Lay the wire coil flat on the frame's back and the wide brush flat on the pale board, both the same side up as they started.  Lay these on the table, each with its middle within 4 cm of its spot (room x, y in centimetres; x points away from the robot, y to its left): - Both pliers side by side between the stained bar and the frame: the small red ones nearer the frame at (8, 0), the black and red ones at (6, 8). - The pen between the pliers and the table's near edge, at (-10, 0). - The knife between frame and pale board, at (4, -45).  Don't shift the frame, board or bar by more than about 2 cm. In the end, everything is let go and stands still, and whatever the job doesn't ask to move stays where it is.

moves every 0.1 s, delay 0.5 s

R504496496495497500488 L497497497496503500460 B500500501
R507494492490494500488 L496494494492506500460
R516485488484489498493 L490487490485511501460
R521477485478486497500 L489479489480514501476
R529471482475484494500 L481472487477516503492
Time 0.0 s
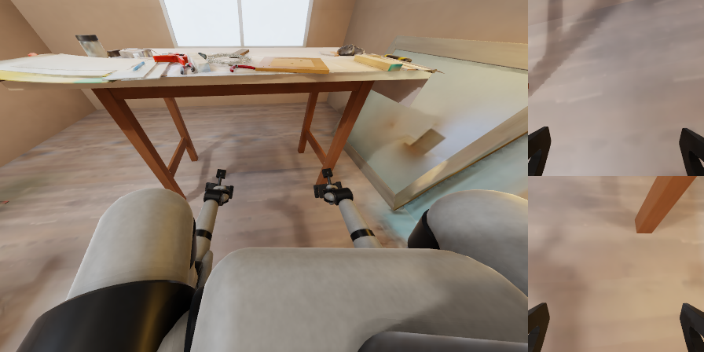C546 R583660385510568572598481504089e577604269 L440662381484568572598522502089e454604267

R532467481473483492500 L478469486475517504500
R534467480472484491500 L476469483474517506500
R539465481473485490500 L472467484474515508500
R540463481473486487500 L470466483474514510500
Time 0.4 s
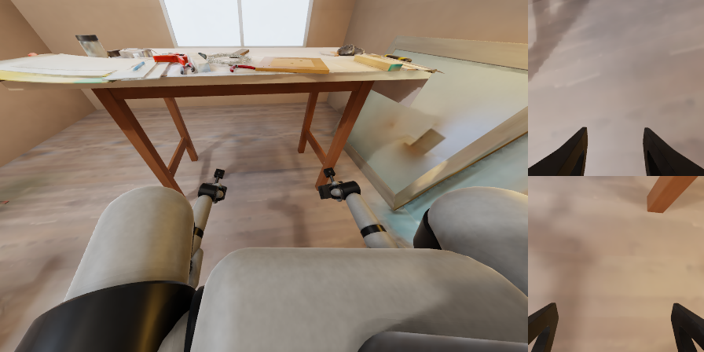C546 R586658379503581558597483519077e585598271 L437660376490580560597521488035e447600268

R540460483474487486500 L469462486475514511500
R537456484478488486500 L469459487477513512500
R534455485480488487500 L471458488478513512500
R532453477487492493500 L472455484482511510500
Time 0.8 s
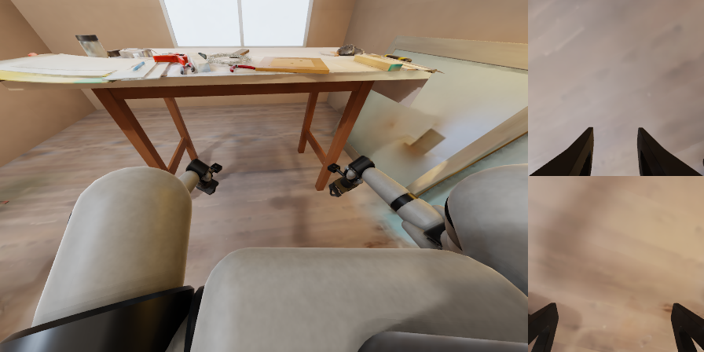C546 R595649369500598521586489550077e601575282 L432650368497596527589515457030e430580277

R536449471495496497500 L473452479486509507500
R539449464503500504500 L469450473496504501500
R544448461508504507500 L462449468504499496500
R541458462509506507500 L459452464508497494500
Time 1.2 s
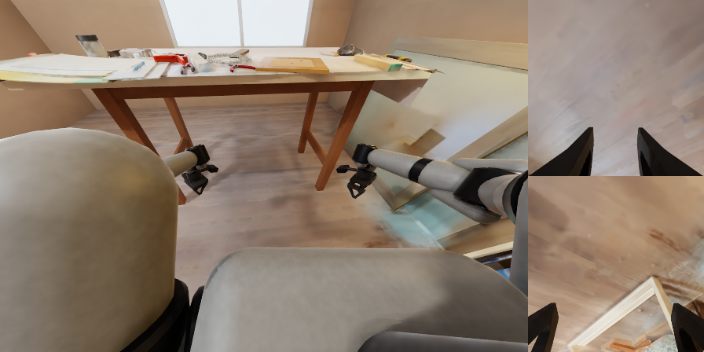C546 R610638359517598487574496567077e603551292 L422641359486599493578507438030e427556288

R534466467508507506500 L461454466509496493500
R526480478508512506500 L471465472508494493500
R520492485509518507500 L478475479508492494500
R516505491510525507500 L489489486509487493500
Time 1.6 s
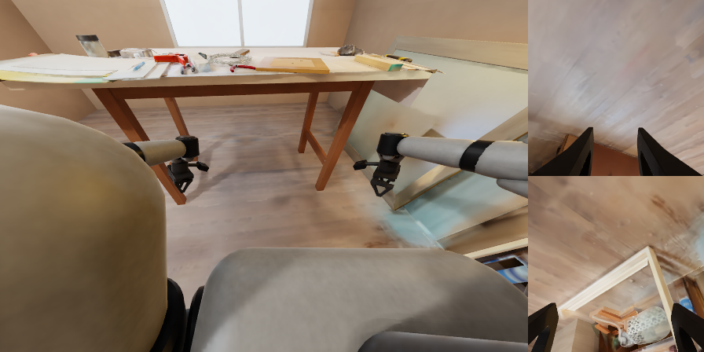C546 R620619348522595478567502574077e610533284 L412625349476594476568499427030e425538287

R517512492510530506500 L496499490510482493500
R518516493509532504500 L501511493510478494500
R515518496509531503500 L505516496510475494500
R510516498507524502500 L505516498508480496500
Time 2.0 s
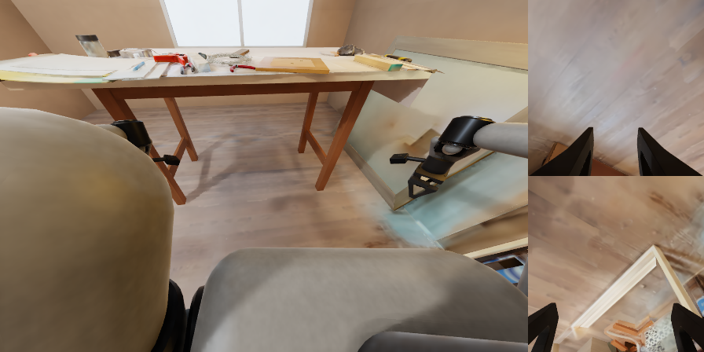C546 R635604335508599491578500563077e617519264 L398607334488598486574500433030e414521265

R508513499505518501500 L502513499505485498500
R506508501504512500500 L501508501504489499500
R504506500503508500500 L501505502503493499500
R503504499502504500500 L501502502502497499500
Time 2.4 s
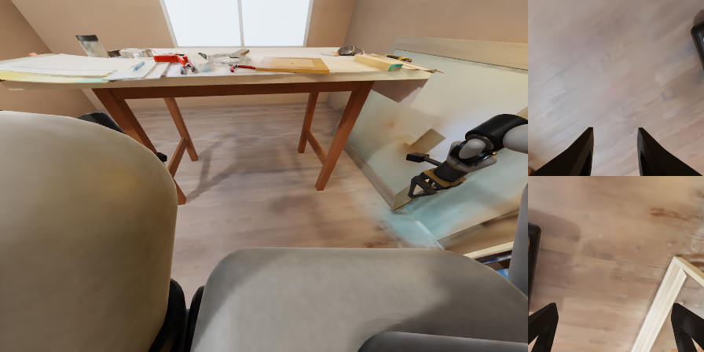C546 R639607335499600505595500532077e619519261 L397606331498600499587501450030e413518259

R504502499
R503502498 L498500501
R502503498 L499500502
R502503498
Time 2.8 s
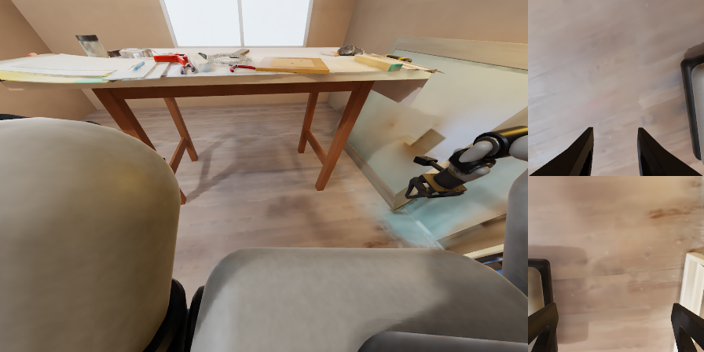C546 R641611335499599514600500505077e619521262 L400612330502600507596500472030e413519258

R502502499
R502502499
hold
hold
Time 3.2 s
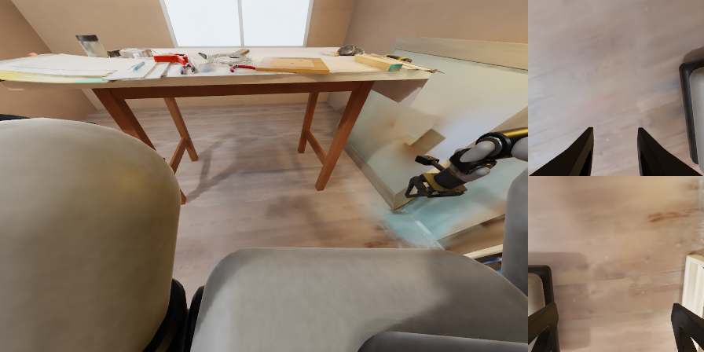C546 R642611336499599516600500502077e619521262 L400612331502600509597500474030e413519258

hold
R500493500e500494501 L500493500e500493500
R500486500e500487501 L500486500e500486500
R499478505e501481501 L501480503e499481500
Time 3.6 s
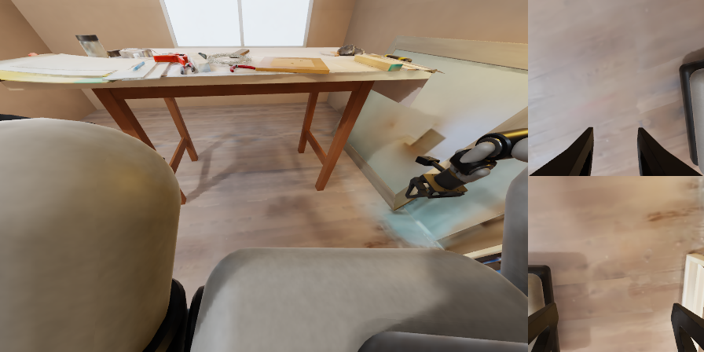C546 R642612335500599516600500502077e619521261 L400612331502600509597500474030e413519258

R495475510e503479502 L503477507e497479501
R495477505e504477503 L503478502e496476502
R496480499e503476502 L502478499e497475501
R498481497e502477502 L501478498e498475500
R499476503e503477501 L500477502e497476500
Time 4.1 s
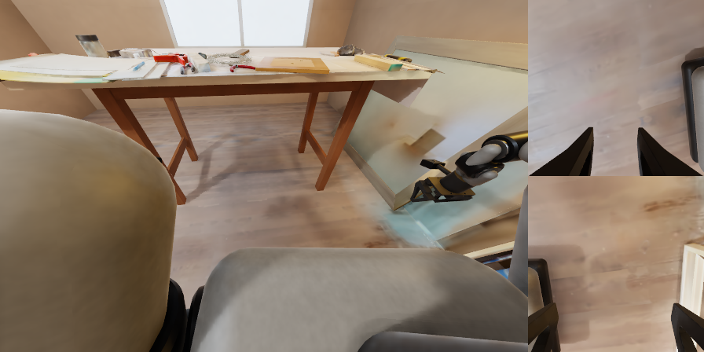C546 R645611332501599514600499500077e619518261 L399610330501600509597501476030e413517258

R498475503e503476502 L502477502e496476501
R496479498e502476502 L502477500e497475500
R499478502e503477502 L501478501e497476500
R498476504e504476502 L502479499e496475501
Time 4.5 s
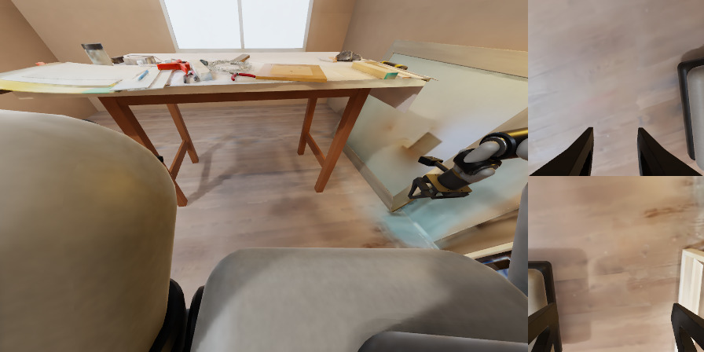C546 R643609329501599515600499500077e617517257 L399608328502600509597501474030e412516256

R497479500e503476502 L502477500e497475500
R497480498e502477501 L500477499e498475500
R499476502e502477501 L500477501e498476500
R498475502e503476501 L501478500e497476501
